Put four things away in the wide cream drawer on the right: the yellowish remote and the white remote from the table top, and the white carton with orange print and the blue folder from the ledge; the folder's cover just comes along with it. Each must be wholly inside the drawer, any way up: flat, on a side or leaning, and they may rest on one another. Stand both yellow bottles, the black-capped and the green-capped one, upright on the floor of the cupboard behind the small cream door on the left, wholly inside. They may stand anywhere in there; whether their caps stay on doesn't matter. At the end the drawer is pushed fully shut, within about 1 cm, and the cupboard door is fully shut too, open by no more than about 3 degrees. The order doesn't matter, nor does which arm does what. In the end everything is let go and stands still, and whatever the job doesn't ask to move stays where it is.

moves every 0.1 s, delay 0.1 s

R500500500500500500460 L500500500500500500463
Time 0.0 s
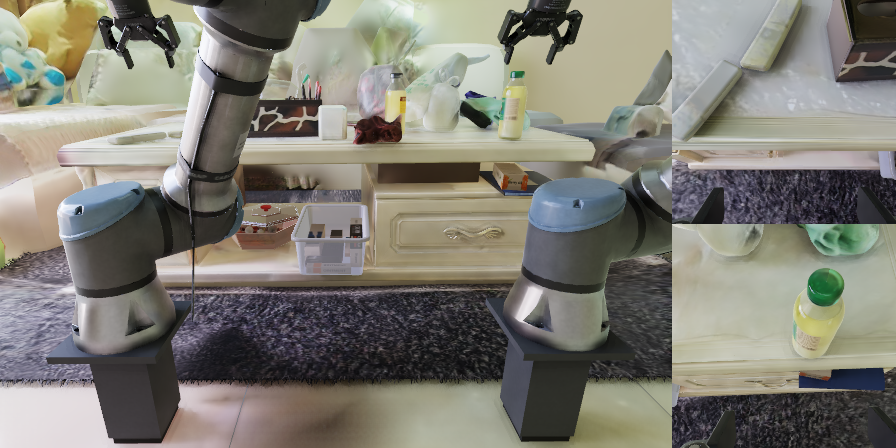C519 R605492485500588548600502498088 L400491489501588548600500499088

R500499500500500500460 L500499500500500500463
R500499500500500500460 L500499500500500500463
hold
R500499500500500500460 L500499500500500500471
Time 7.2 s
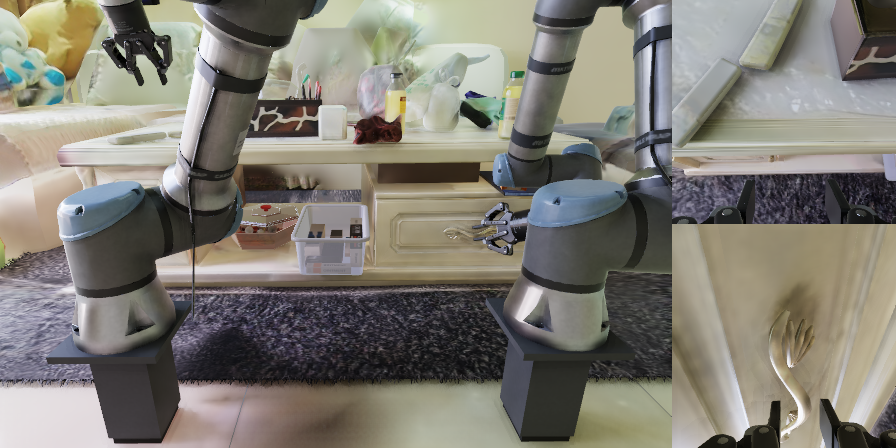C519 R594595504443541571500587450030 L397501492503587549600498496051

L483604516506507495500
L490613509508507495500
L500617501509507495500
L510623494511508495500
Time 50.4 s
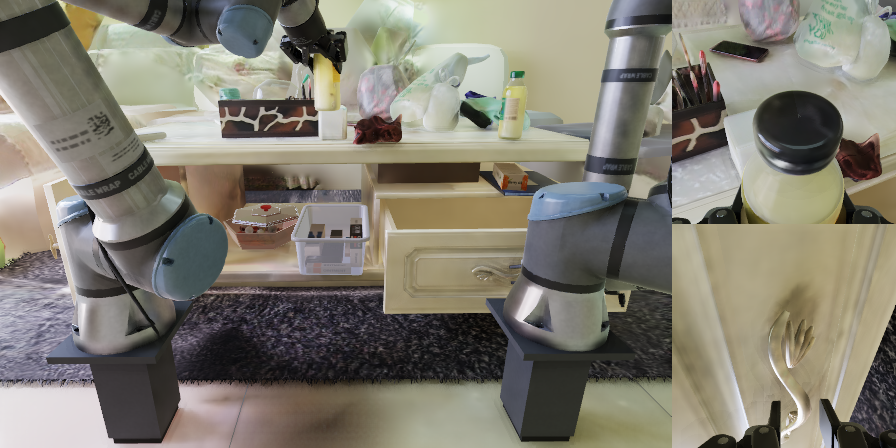C519 R594596442443541571500586450030 L495494485530557577593500464056

L461539453500496500490
L474527469499497500490
L485516482
L492508491
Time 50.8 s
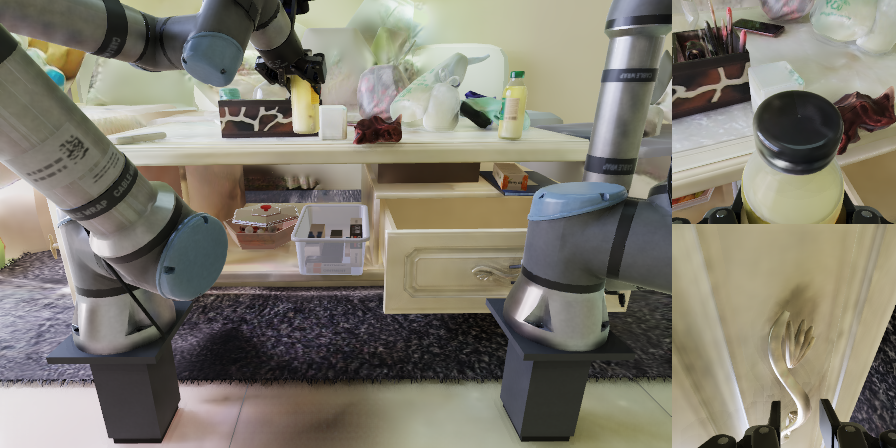C519 R594596442443541571500586450030 L485503473527557578595500468056

L496504496
L498502498
hold
hold
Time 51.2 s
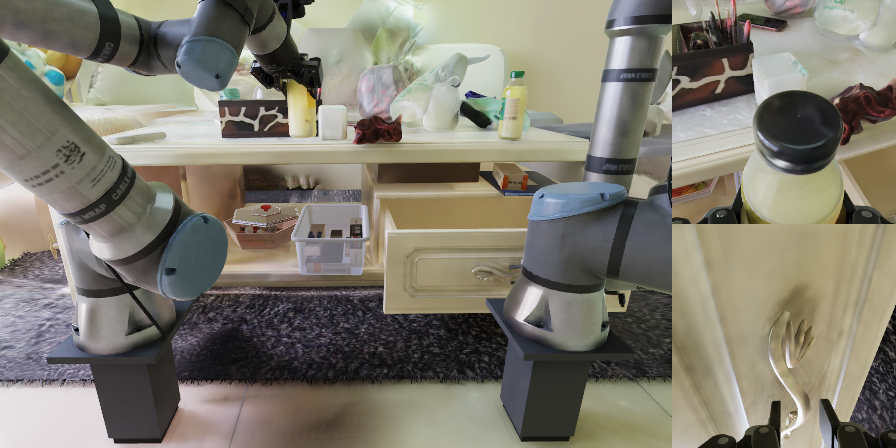C519 R594596442443541571500586450030 L484505471526557578595500468056

L498502502500500501490
L494509507499500503490
L487519516498499506490
L477533525496499509490
L466546534494499512490
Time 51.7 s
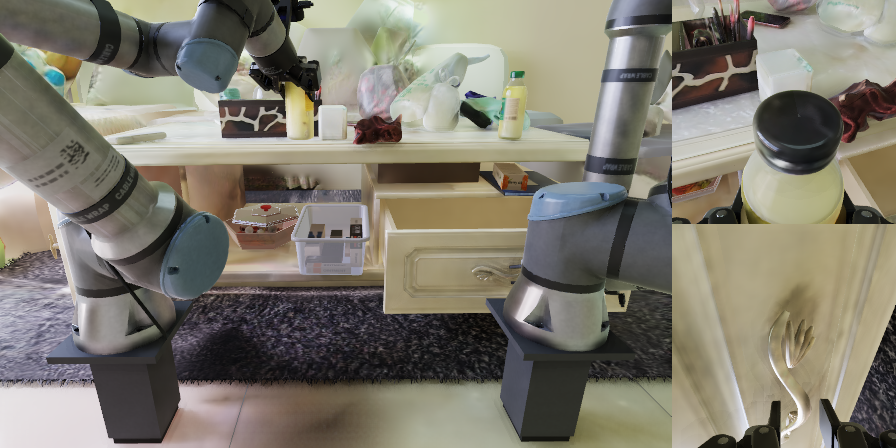C519 R594596442443541571500586450030 L482507473524558577595501469056

L454559540491500514490
L443569544489500515490
L432578544487500515490
L422584542486501513490
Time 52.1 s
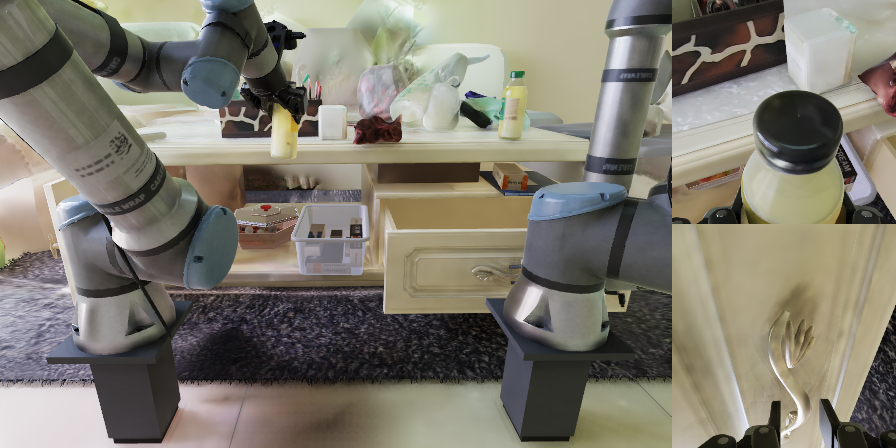C519 R594596442443541571500586450030 L472520482517566574595510469056

L414587536485501512490
L409588529485501509490
L406586521486501506490
L407583513488501503490
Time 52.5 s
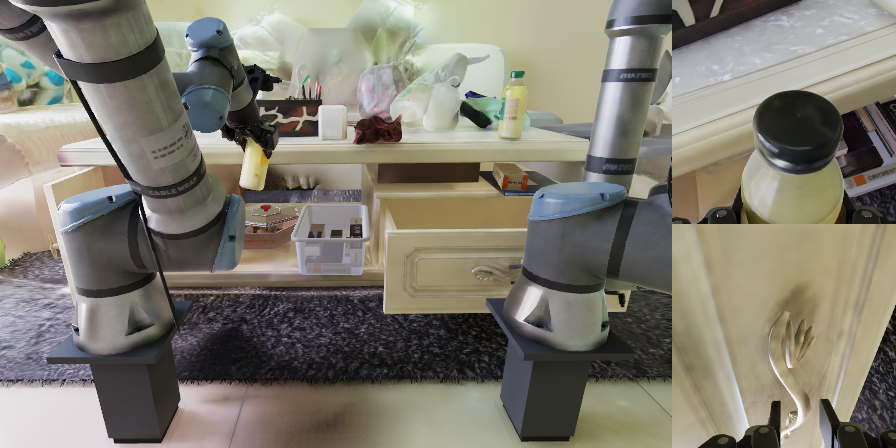C519 R594596442443541571500586450030 L452541491510576565593516467056

L410578505490501501490
L415571499492501499490
L422563494495501497490
L429555491498500496490
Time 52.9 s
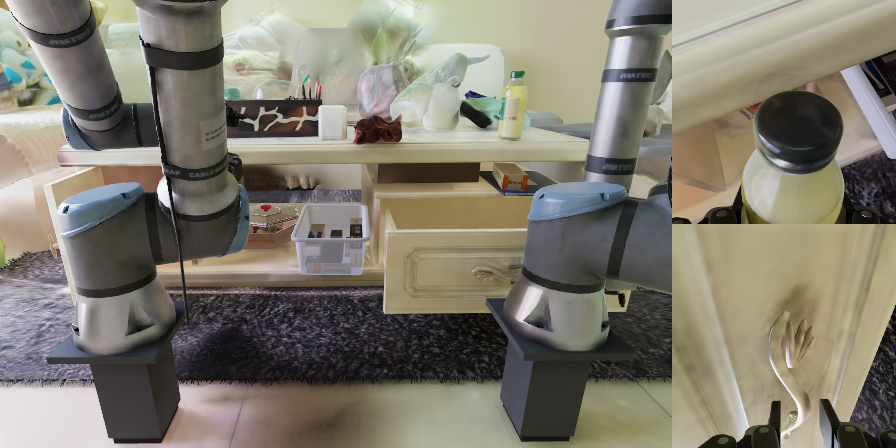C519 R594596442443541571500586450030 L430560493508582557593515465056

L438546489500500495490
L447538489502499496490
L456530490503499496490
L466522492503499497490
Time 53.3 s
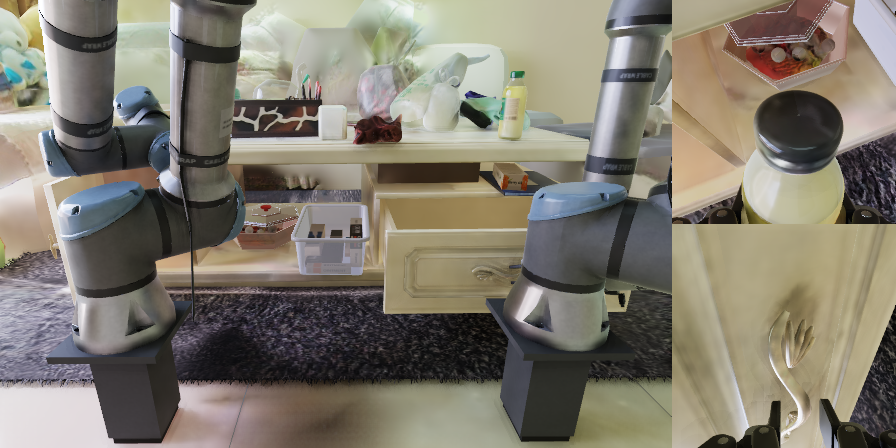C519 R594596442443541571500586450030 L415571491511582556593511465055

L475515494503499498490
L485509496
L491505498
L496502499
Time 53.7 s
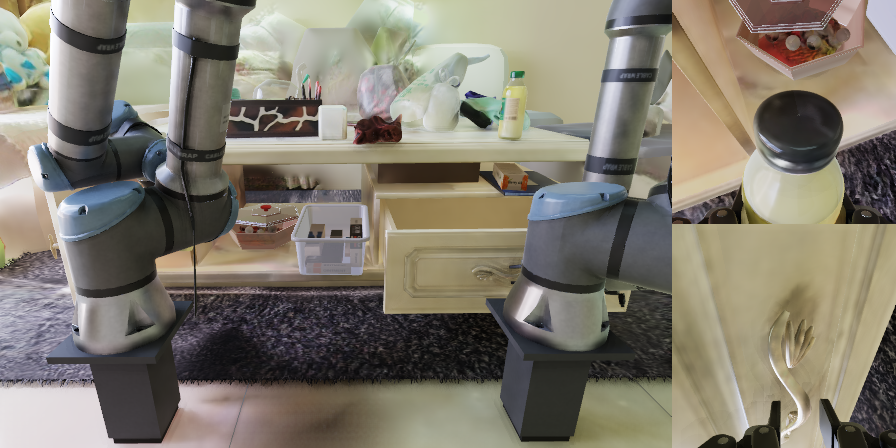C519 R594596442443541571500586450030 L407576489512581558594510466055

L498501500
hold
L499500502
L496499504
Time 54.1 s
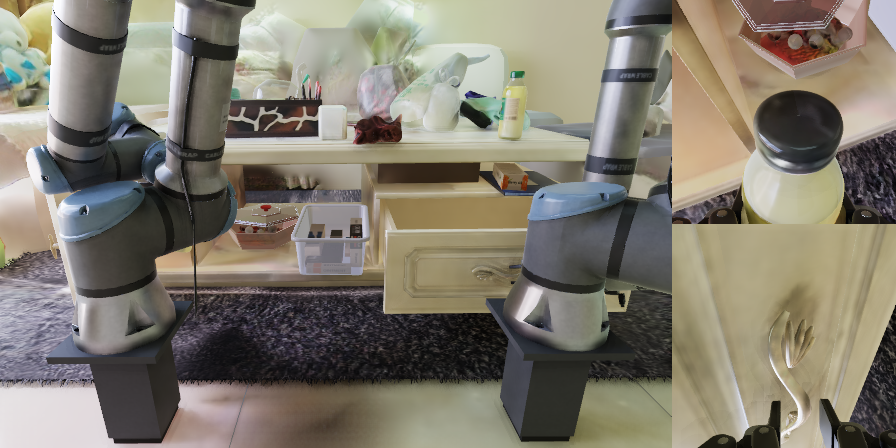C519 R594596442443541571500586450030 L406577489512580558594510467055

L492498507501499501490
L487496512502498501490
L482494516504496502490
L477493521505495502490
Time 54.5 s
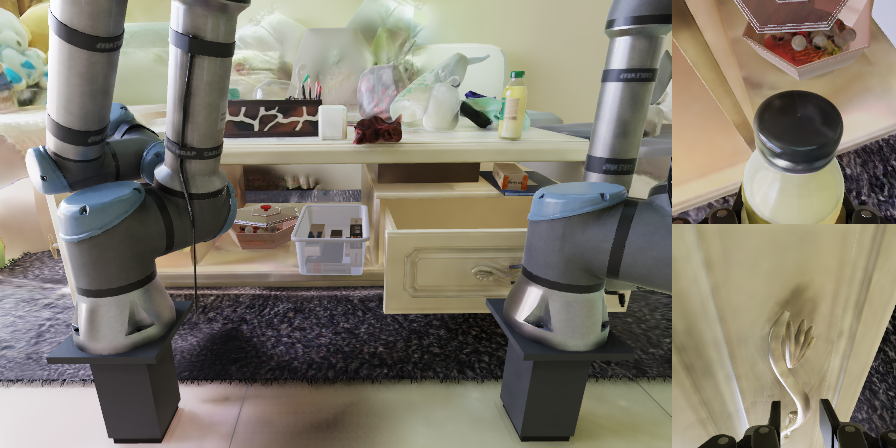C519 R594596442443541571500586450030 L405577490512580559594511467055

L473492525506494503490
L469492528507493503490
L465492531508492503490
L463493534510492503490
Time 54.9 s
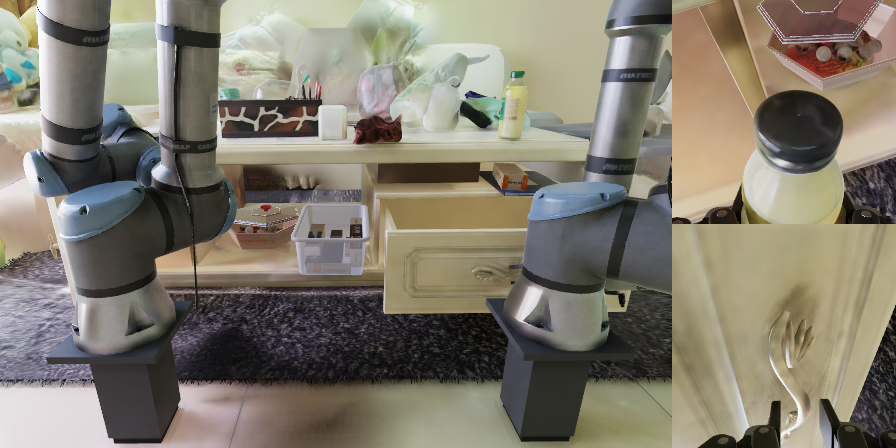C519 R594596442443541571500586450030 L399575496507577563595514473055

L461494535511491503490
L461495536512491503490
L461497536512491503490
L462499535513491503490
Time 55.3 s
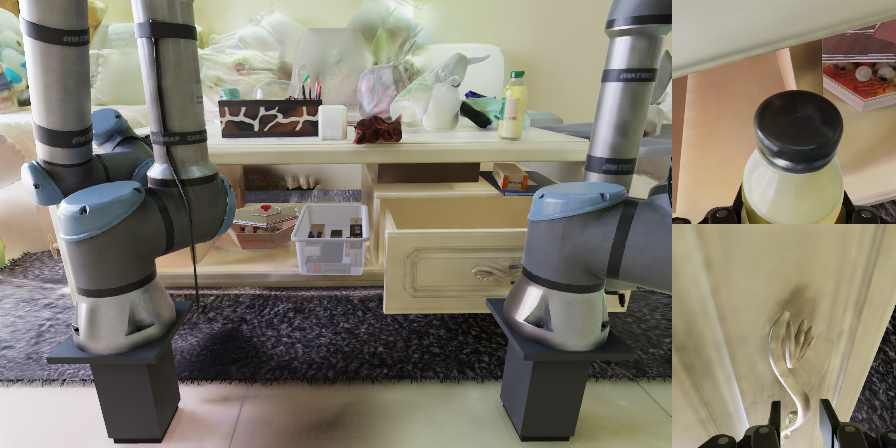C519 R594596442443541571500586450030 L390574504500572570596518481055

L464501534513491503490
L467504532514491503490
L470506530514491502490
L474508527514491502490
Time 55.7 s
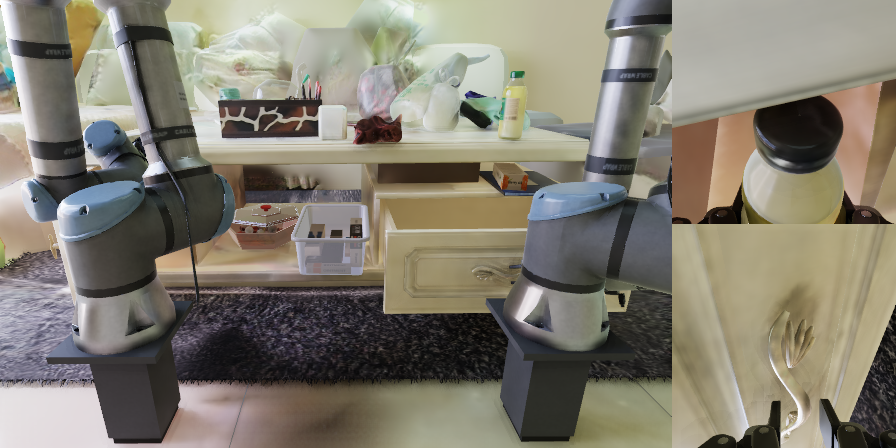C519 R594596442443541571500586450030 L381574512493564577597522491055

L478510524515492502490
L483511520515493502490
L487513517514493501490
L492513513514494501490
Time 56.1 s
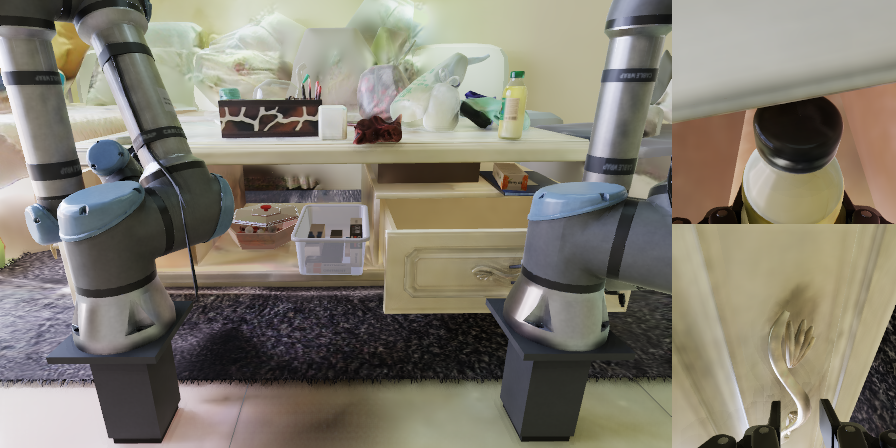C519 R594596442443541571500586450030 L375576517487555582597524499055

L495513510513495501490
L498513507513495501490
L501513504512496501490
L503512502511497500490
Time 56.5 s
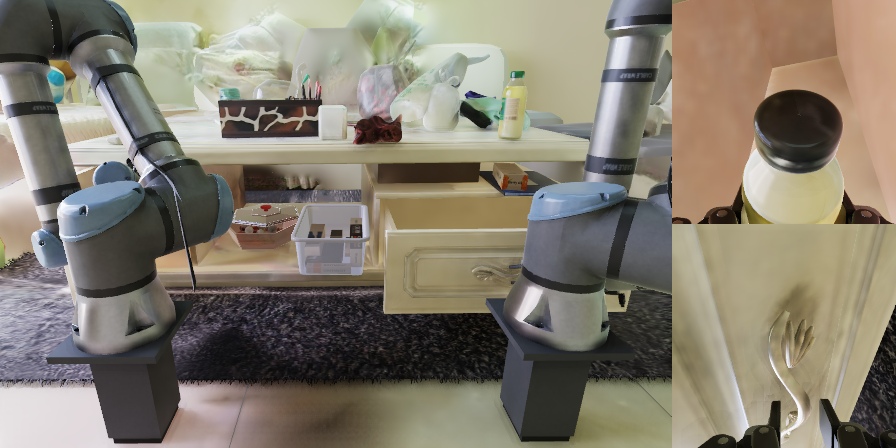C519 R594596442443541571500586450030 L373579520482544588597525508055

L505511500509497500490
L505509499508498500490
L505507499506498500490
L504505499505499500490
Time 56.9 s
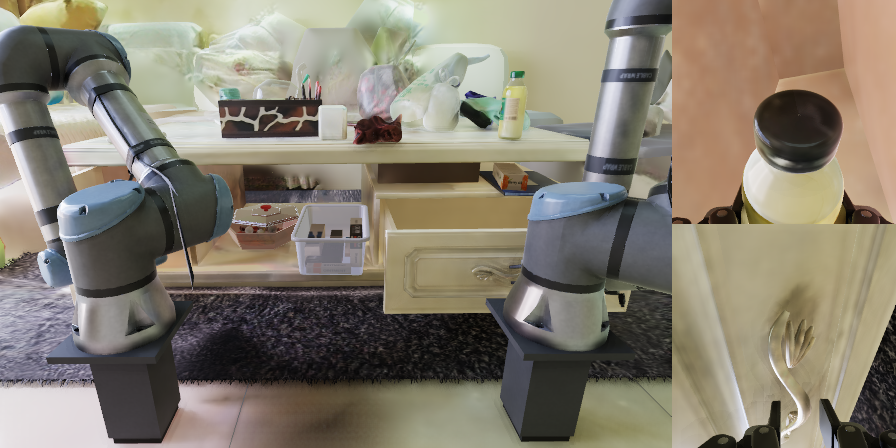C519 R594596442443541571500586450030 L374582521479537591596524512055

L503503500
L502502500
hold
hold
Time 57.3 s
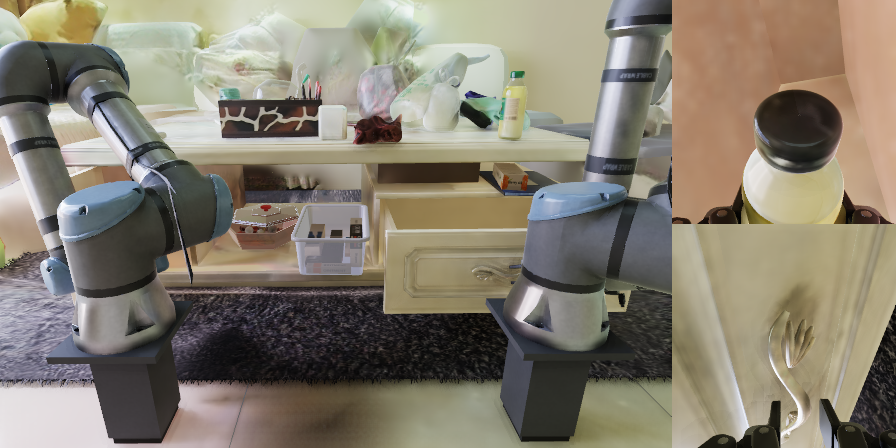C519 R594596442443541571500586450030 L374583520478534592596524514055

hold
L497503503499499499490
L489511509497496495490
L478523519494491490490
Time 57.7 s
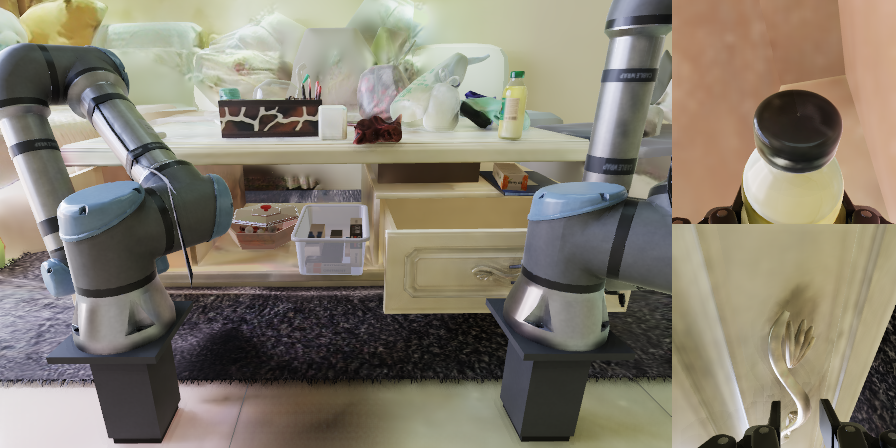C519 R594596442443541571500586450030 L374583520478533592596524514055

L467532529492485485490
L459539539490480481490
L456541546489476480490
L457537550488475480490
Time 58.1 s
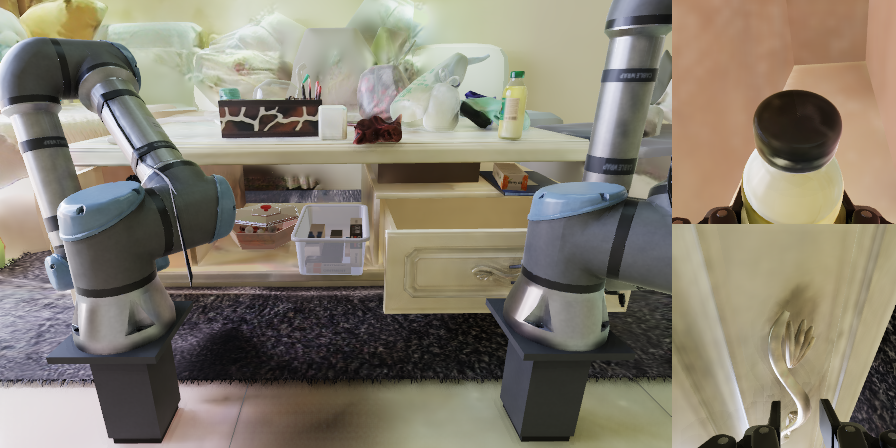C519 R594596442443541571500586450030 L367591526473542587596514523055

L462529549488475483490
L469520544490477486490
L478512534492482490490
L486505523495488494490
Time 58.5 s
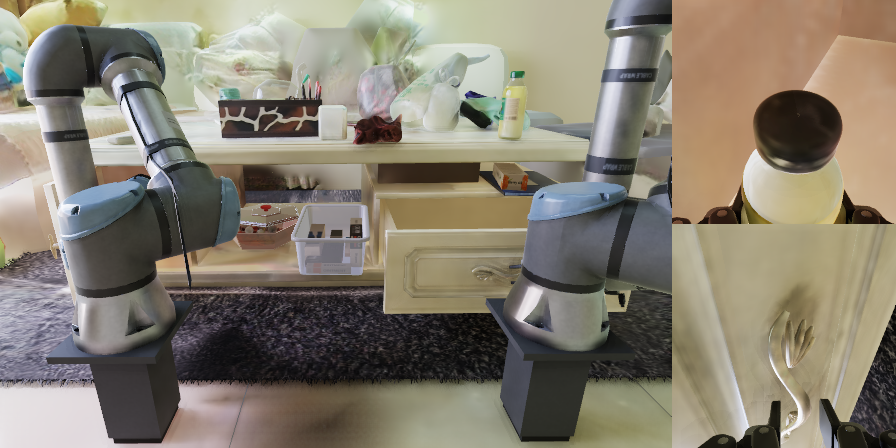C519 R594596442443541571500586450030 L358599538464555576591502542055

L493501513497493497490
L496499507498496499490
L498498503
L499498502
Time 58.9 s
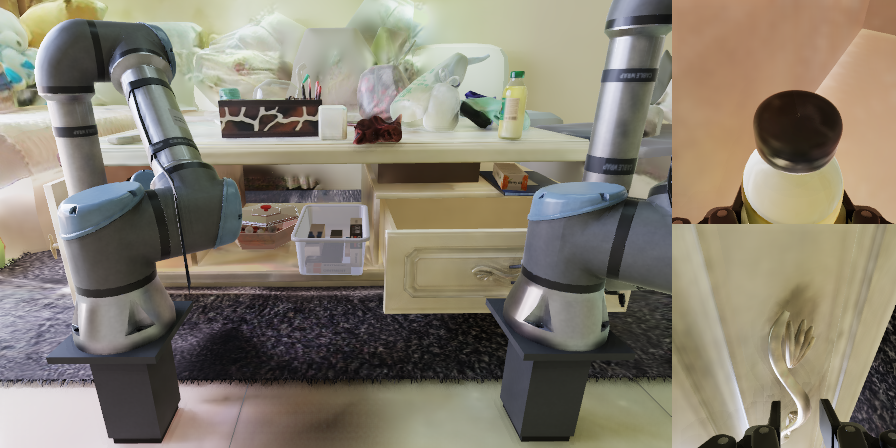C519 R594596442443541571500586450030 L355601542460559571587500549055

L500498501
L500498501
hold
hold
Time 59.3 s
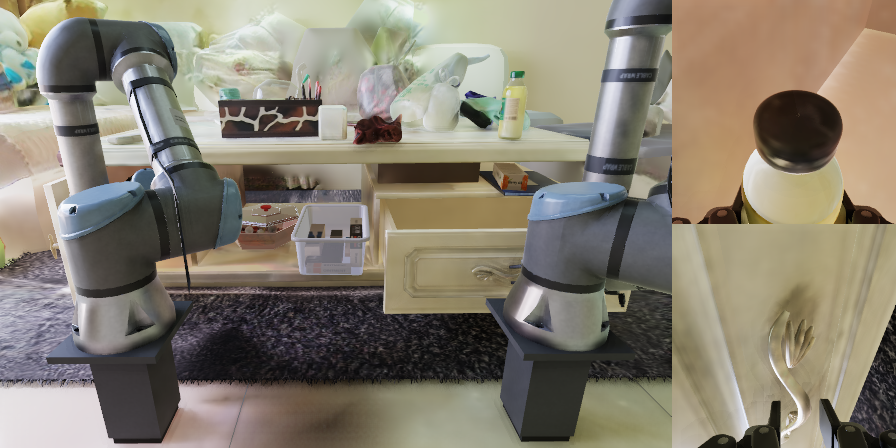C519 R594596442443541571500586450030 L355600542460559570587501550055

hold
L500499500501501500522
L500499499501501500522
L500500499501501500522
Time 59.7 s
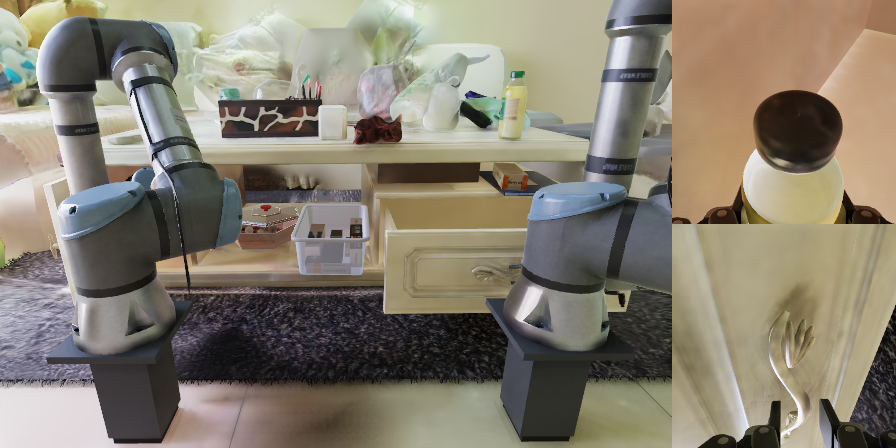C519 R594596442443541571500586450030 L355600543460559570587501550055

L500500499500500500522
L500501499500500499521
L500502499499500499507
L500502499
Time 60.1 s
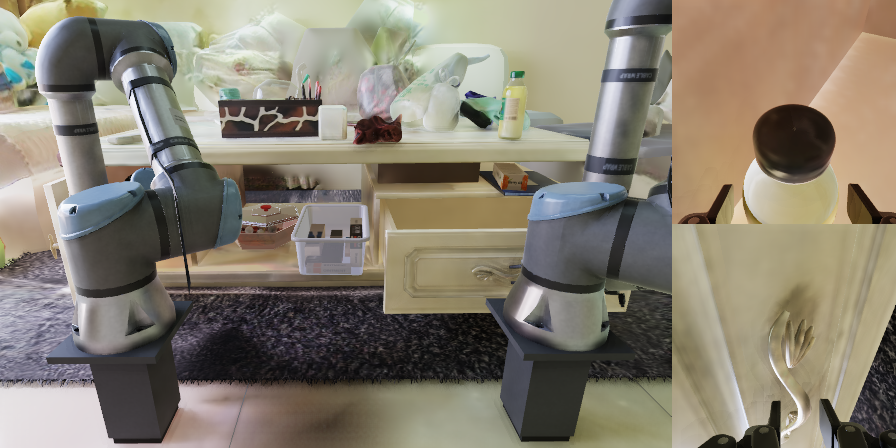C519 R594596442443541571500586450030 L355599543460558571587500549077

hold
hold
hold
hold
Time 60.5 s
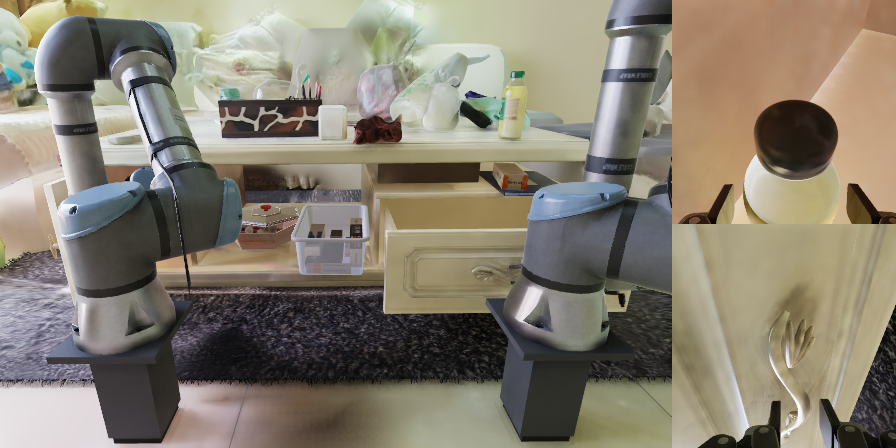C519 R594596442443541571500586450030 L355600542460559570587500549077

L502501495498500500500
L509504480493502498500
L521508456485504495500
L536513428476508492500
L555518400469511488500
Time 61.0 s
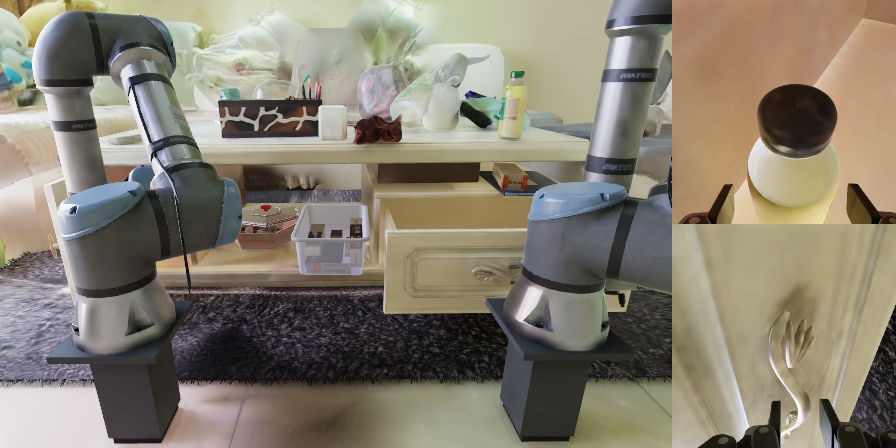C519 R594596442443541571500586450030 L357601538462564567588501548077

L573522378465514485500
L563518399472511487500
L573518392472512485500
L578517392475512484500
